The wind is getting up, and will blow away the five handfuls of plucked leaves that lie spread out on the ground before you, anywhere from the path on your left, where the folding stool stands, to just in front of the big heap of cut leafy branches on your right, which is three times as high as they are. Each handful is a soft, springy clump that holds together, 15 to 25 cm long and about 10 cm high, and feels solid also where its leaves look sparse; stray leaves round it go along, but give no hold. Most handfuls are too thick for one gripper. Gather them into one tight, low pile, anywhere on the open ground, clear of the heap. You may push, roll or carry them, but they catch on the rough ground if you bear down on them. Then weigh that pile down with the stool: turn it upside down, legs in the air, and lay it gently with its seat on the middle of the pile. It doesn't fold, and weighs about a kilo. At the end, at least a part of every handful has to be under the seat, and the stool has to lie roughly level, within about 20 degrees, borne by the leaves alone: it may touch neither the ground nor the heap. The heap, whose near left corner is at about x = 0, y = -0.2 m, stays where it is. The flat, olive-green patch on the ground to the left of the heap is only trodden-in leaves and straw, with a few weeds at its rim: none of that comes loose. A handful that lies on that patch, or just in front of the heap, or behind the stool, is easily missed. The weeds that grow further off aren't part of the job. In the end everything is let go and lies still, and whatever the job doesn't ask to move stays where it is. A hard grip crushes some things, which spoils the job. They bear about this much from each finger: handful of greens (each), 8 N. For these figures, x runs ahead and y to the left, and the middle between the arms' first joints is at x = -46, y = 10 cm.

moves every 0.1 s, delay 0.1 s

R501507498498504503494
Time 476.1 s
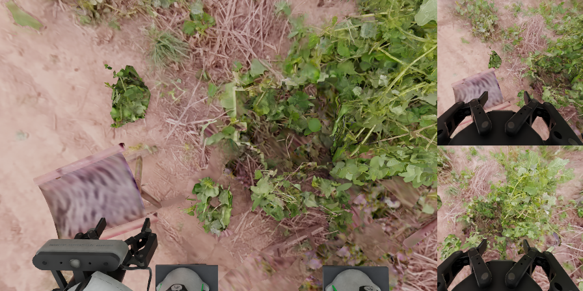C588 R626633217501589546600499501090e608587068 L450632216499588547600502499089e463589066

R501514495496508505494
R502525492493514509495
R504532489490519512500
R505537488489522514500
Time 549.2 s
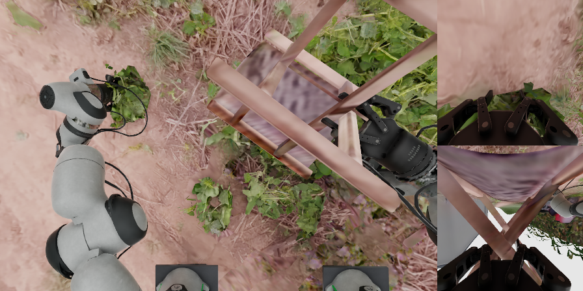C588 R551618272418500557443501418053e610560130 L395758313523594526534467588070e430641203

L533496489499526496500
L534497486498528497500
L530497484499529498500
L528495484499529498500
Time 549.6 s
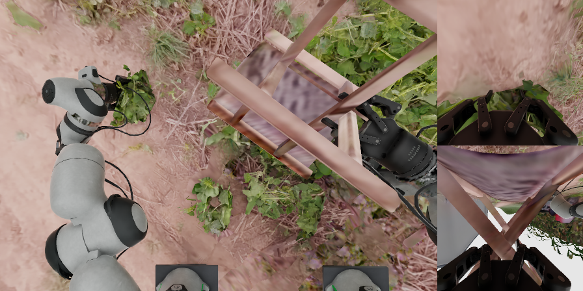C588 R551618272418500557443501418053e610560130 L404757311531593519553466578070e430639203

L526494482499529499500
L525494480499528499500
L524495476498528499500
L524497472498529499500
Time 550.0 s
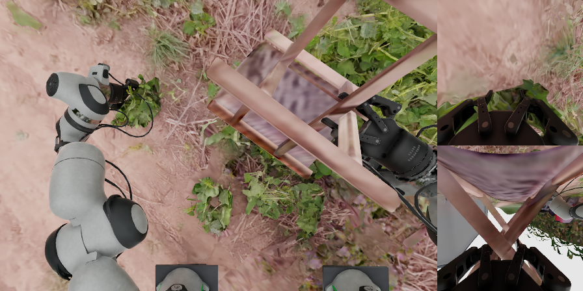C588 R551618272418500557443501418053e610560130 L412755307537593509572465560070e431637203

L524498467497529499500
L523499463496528499500
L521499460495528499500
L519498458495528499500
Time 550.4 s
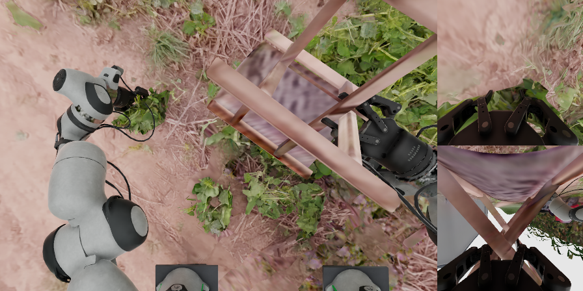C588 R551618272418500557443501418053e610560130 L420755299539592497585466540070e432634204

L515498458495526499500
L513498457495524499500
L510498456495521499500
L508497454495519499500
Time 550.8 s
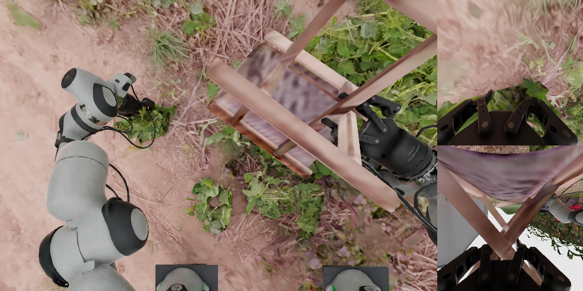C588 R551618272418500557443501418053e610560130 L424755288538591484592466520070e434629204

L506497454495517500500
L506496455495516500500
L504495459496514500500
L503495463497513501500
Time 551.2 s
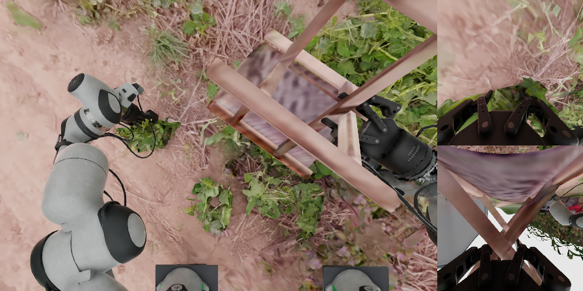C588 R551618272418500557443501418053e610560130 L426756276536590474593465507070e434623203

L501496475499510501500
L500497479500509501500
L499498482500509502500
L498500483500509502500
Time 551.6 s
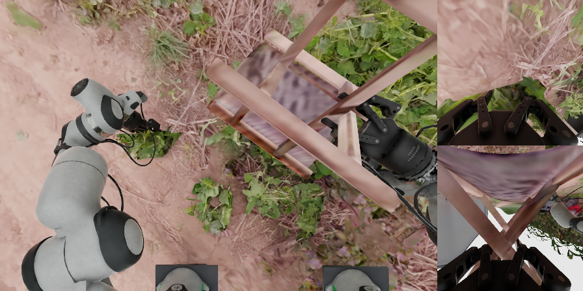C588 R551618272418500557443501418053e610560130 L428754268534588469593464501070e435618201

L498500488501507502500
L497501490501506502500
L497501491501506502500
L497501490501506502500
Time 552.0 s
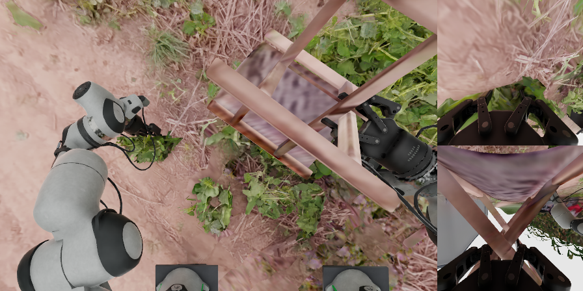C588 R551618272418500557443501418053e610560130 L428754264533588467593464498070e435615201

L497501490501507502500
L497500489501507502500
L496500492501506502500
L496500495501505502500
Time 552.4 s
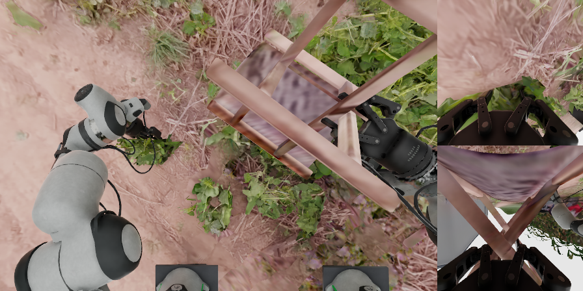C588 R551618272418500557443501418053e610560130 L429754261532588465593464495070e435614200

L496500498502504502500
L496501500502504502500
L496501500502504502500
L496501500501504502500
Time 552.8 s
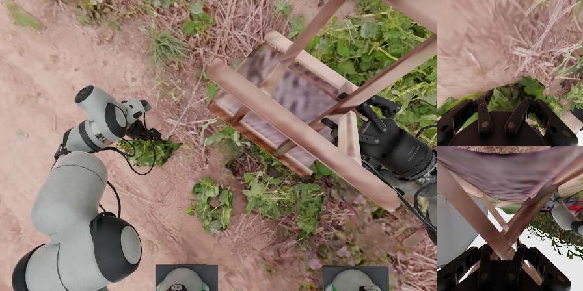C588 R551618272418500557443501418053e610560130 L429754260532588465593464493070e435613200

L497501501501503502500
L498500502
hold
hold
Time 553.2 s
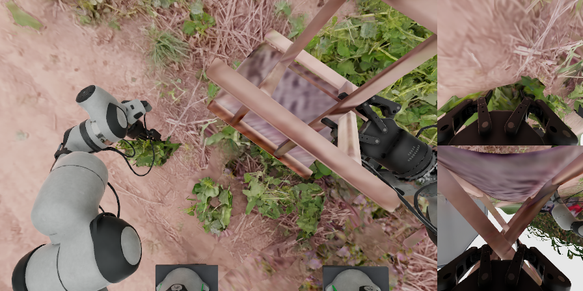C588 R551618272418500557443501418053e610560130 L428754260529589465593466490070e436612200

hold
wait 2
L493496511500494502506
L486491522499488503506
L475487530499482505505
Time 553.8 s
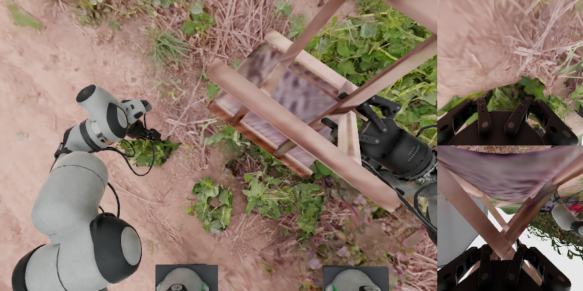C588 R551618272418500557443501418053e610560130 L427754261528589465594467491073e436612200

L467485535498478506500
L474490527498482503500
L477495521497479501500
L479501517497476500500
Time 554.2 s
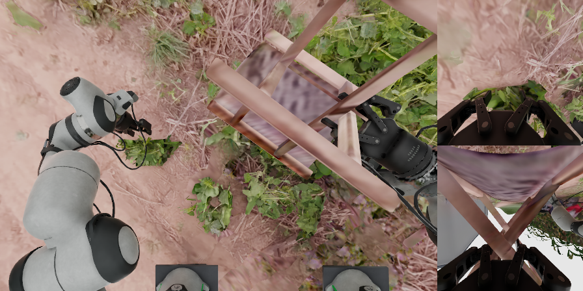C588 R551618272418500557443501418053e610560130 L418748268526592470597475506075e434613199

L475504513496472500500
L471504511496470500500
L468503510497469500500
L466502510497469500500
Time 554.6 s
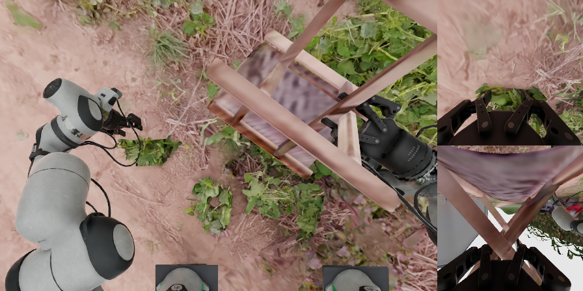C588 R551618272418500557443501418053e610560130 L409746270529592475593479530075e431614198

L467502509497469500500
L468502509497469500500
L470504507497469500500
L472505506497469500500
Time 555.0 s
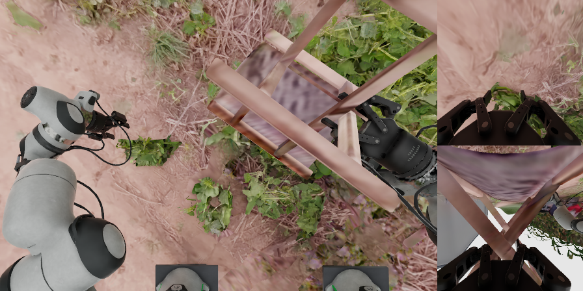C588 R551618272418500557443501418053e610560130 L398745270532593482581483556075e427615197

L474506504498469501500
L474508504498469501500
L476509500497469500500
L479510496496469498500
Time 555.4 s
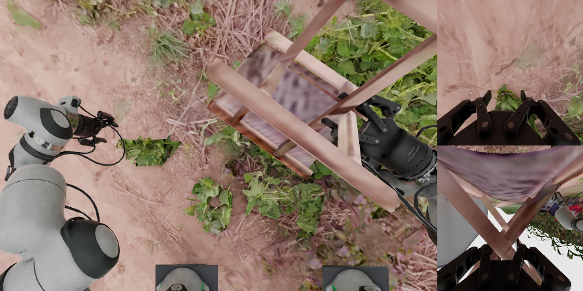C588 R551618272418500557443501418053e610560130 L389745268534593488562487577075e424615195

L481512491496469496500
L482513489496470496500
L485515486496470495500
L487515484496469496500
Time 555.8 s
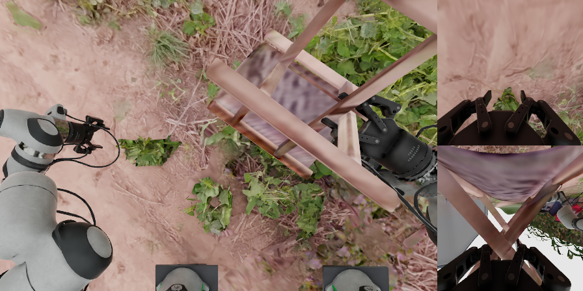C588 R551618272418500557443501418053e610560130 L382746263538592493538491592075e421615193

L489515483496469496500
L490514481495469496500
L493512482495470496500
L494510483496470496500
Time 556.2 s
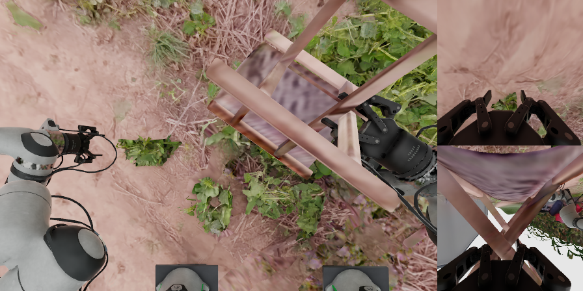C588 R551618272418500557443501418053e610560130 L377750256541591499511496599075e418615191

L497509487497474496500
L500508489498478496500
L506512493500482496500
L511516497501485495500
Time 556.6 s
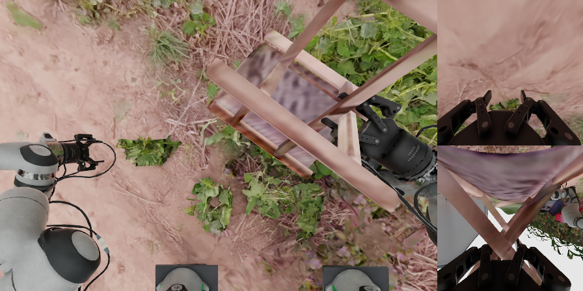C588 R551618272418500557443501418053e610560130 L376754250543590505488501599075e416614189

L516516500501488496500
L519515504502491496500
L521510508502493497500
L523507510502494498500
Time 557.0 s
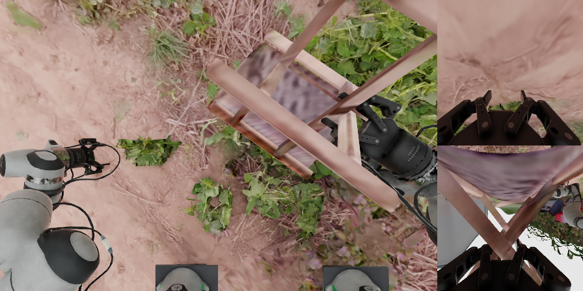C588 R551618272418500557443501418053e610560130 L380759248545589508480501598075e416614189

L526503510502495498500
L529500510502495499500
L531497509501496499500
L532496509501496499500
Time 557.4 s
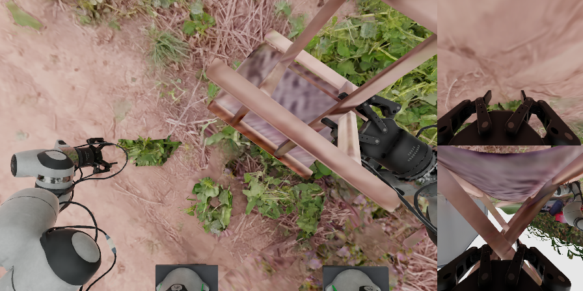C588 R551618272418500557443501418053e610560130 L387761249545589509479501598075e417613190

L534495510501499499500
L535495512501502499500
L537496514501506499500
L538497515501509500500
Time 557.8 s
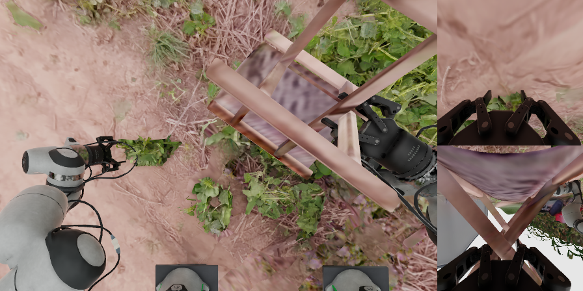C588 R551618272418500557443501418053e610560130 L396760250546588507482501598075e421611191

L540498514501513500500
L541498512501515500500
L542498506501513500500
L542498501501510500500
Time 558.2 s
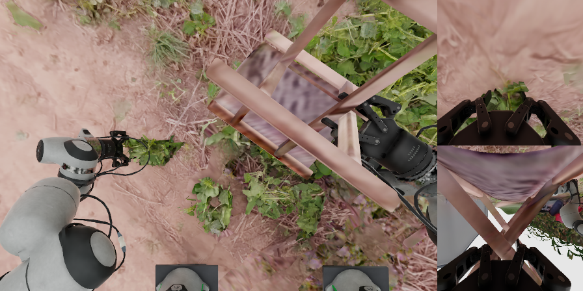C588 R551618272418500557443501418053e610560130 L409760254547588502494501600075e426609194

L542497494500506501500
L542497489
L543495487500500500500
L545495486
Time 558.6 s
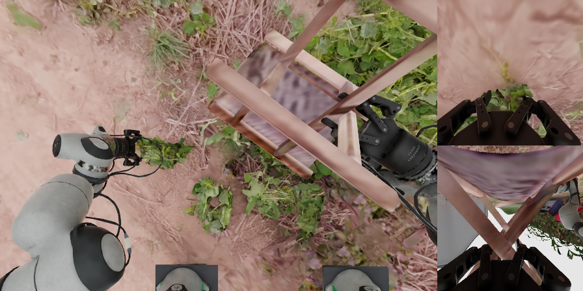C588 R551618272418500557443501418053e610560130 L421760254546589499502501600075e431607195

L546495487501497499500
L546494489501496499500
L545494489501494499500
L543494489501493499500
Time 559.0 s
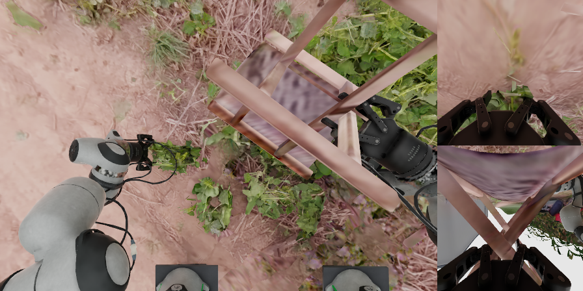C588 R551618272418500557443501418053e610560130 L433760249546589498502501600075e434602194

L532494493501493499500
L527495494501493499500
L523495496502493499500
L522495498502493499500
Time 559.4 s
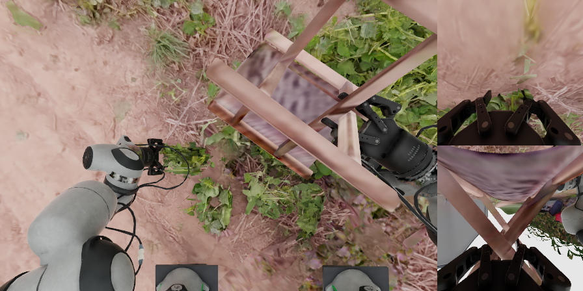C588 R551618272418500557443501418053e610560130 L443759245546589499498502600075e438599193

L519496499502494499500
L518496501501494499500
L516496503501494499500
L515497504502494499500
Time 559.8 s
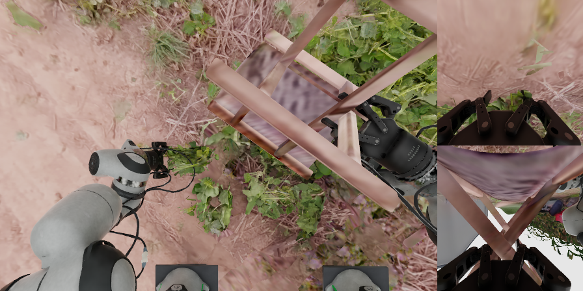C588 R551618272418500557443501418053e610560130 L448759242546589501495501600075e439597192

L515497505502494499500
L516497505502495499500
L517497505501495498500
L515497507501496498500
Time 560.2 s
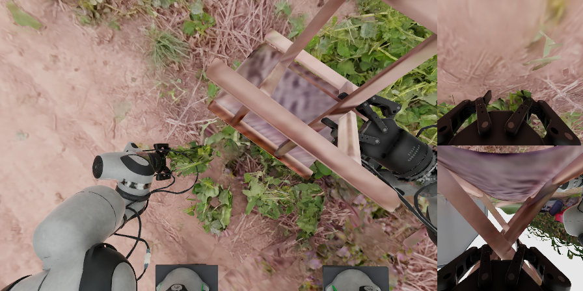C588 R551618272418500557443501418053e610560130 L450759241546589502493501600075e439596192

L511497508501496498500
L508497509501496499500
L507497509501496499500
L507497509501496499500
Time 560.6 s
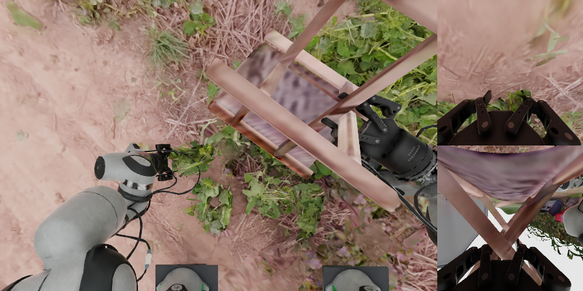C588 R551618272418500557443501418053e610560130 L452759241546589502493501600075e440595192

L507498509501496499500
L506498508501497499500
L505499506
L503500504
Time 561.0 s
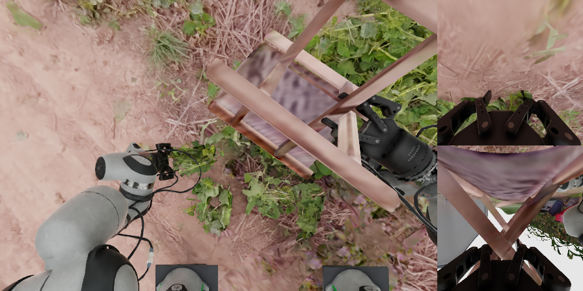C588 R551618272418500557443501418053e610560130 L453758242546589504490501600075e440595192

L502501503
L501501502
L501501502
L501501502
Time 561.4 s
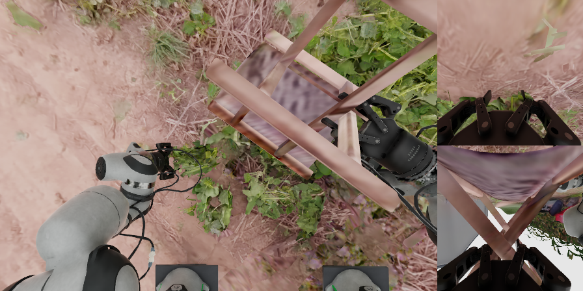C588 R551618272418500557443501418053e610560130 L453758242546589504489501599076e441595192

L501501502
L501501502
L500501502
L500501502
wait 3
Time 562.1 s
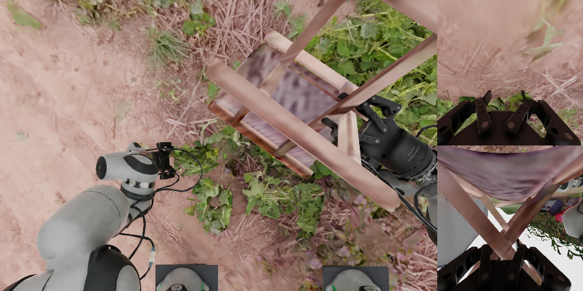C588 R551618272418500557443501418053e610560130 L454758243546589505490500599076e441595192

L500502499
L500502499
L510501496500501499500
L519501494500502498500
L528500492500504497500
L535500490500505497500
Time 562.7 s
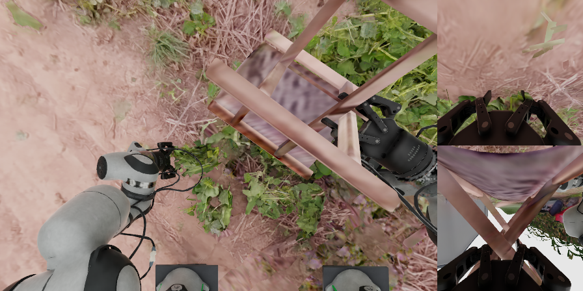C588 R551618272418500557443501418053e610560130 L455758243547588504491500600076e441595192

L540499490500505497500
L544498490500506497500
L548497491500506498500
L551495494500507499500
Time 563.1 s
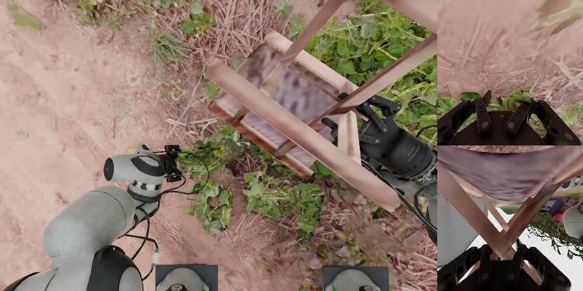C588 R551618272418500557443501418053e610560130 L462758239550587502495501600076e442595192

L556495495501507500500
L561496495501508500500
L564498495500508500500
L500500500500500500500
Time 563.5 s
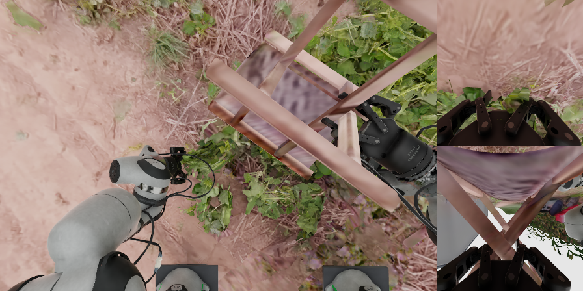C588 R551618272418500557443501418053e610560130 L466756237549587501497500600076e444593191

L500500500
L496501501
hold
hold
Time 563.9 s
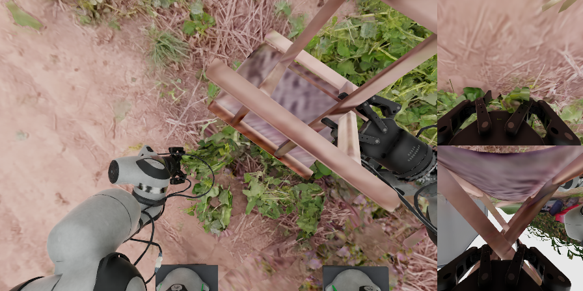C588 R551618272418500557443501418053e610560130 L465756238549587502496500600075e445592191

L499501499
L499502499
L499502499
L487500497
L475499496
L465495495
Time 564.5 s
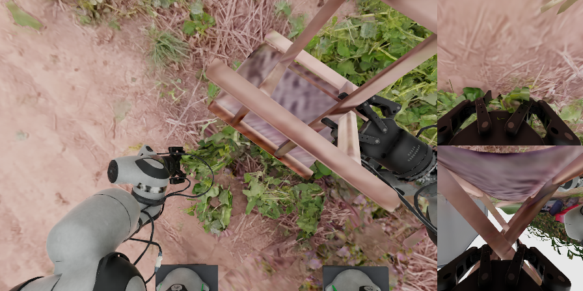C588 R551618272418500557443501418053e610560130 L464756238549587502496500600075e444592191

L459492495
L461484498500504506500
L467477501501506511500
L476463507501508517500
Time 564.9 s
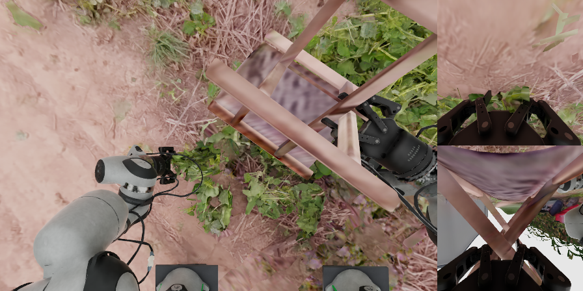C588 R551618272418500557443501418053e610560130 L454755238548587501497500600075e443592190

L482451512501508522500
L486447513501508524500
L488447509501507524500
L491460500501505517500
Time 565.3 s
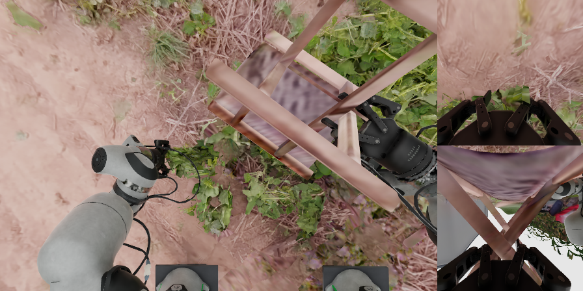C588 R551618272418500557443501418053e610560130 L450746244533594498506500600075e450586187

L491474494501502511500
L490485489501500507500
L488492488501499505500
L488493490501499505500
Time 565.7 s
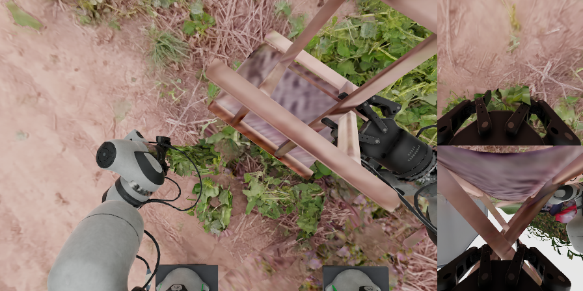C588 R551618272418500557443501418053e610560130 L450740245525597497510501600075e456581183

L490492492501500504500
L493491494501500503500
L497490496
L499492498
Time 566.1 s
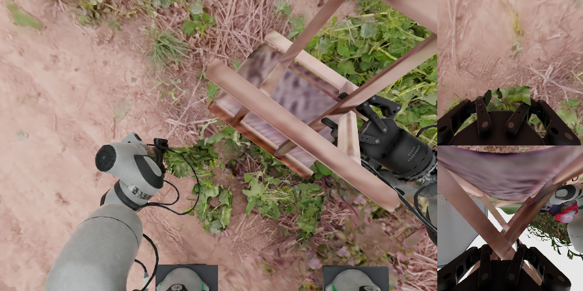C588 R551618272418500557443501418053e610560130 L447740244522598497510501600075e456580182

L500496499
hold
L500503501
L500504501
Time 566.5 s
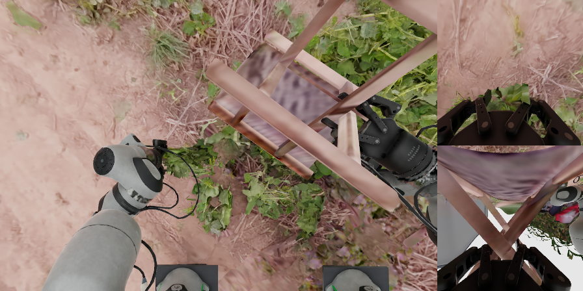C588 R551618272418500557443501418053e610560130 L447737243521598498509500600075e456578180

L500504502
L500504502
L500504502
L500504502
L500504502
L500504502
L500503502
L500502503
L500501503
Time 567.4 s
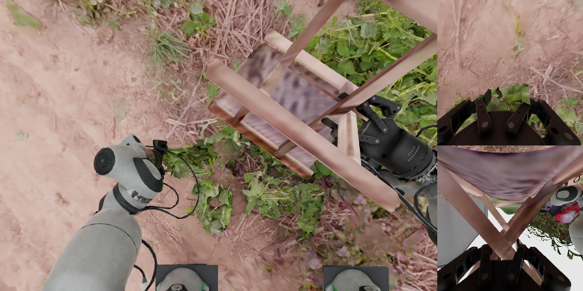C588 R551618272418500557443501418053e610560130 L447738242521598498509500600075e456579180

L500500503
hold
hold
hold
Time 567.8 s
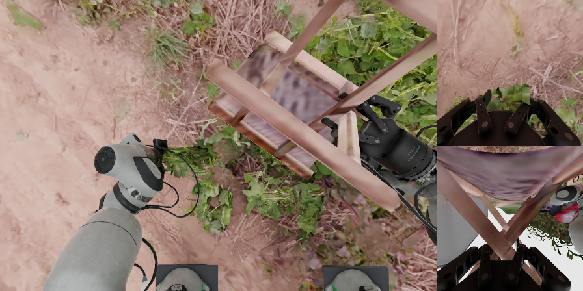C588 R551618272418500557443501418053e610560130 L447738243521598498509500600075e456579181

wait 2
L502497497499502496500
L503493494499503492500
L505489490497506486500
L506484488497508481500
L507480488497509478500
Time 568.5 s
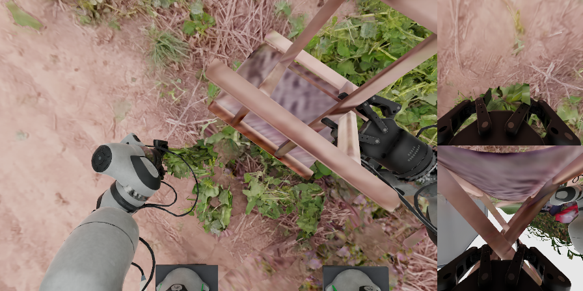C588 R551618272418500557443501418053e610560130 L448738241526596494513502599075e455579181

L509477490498509477500
L511477492499509479500
L512479494500508481500
L511485497501505486500
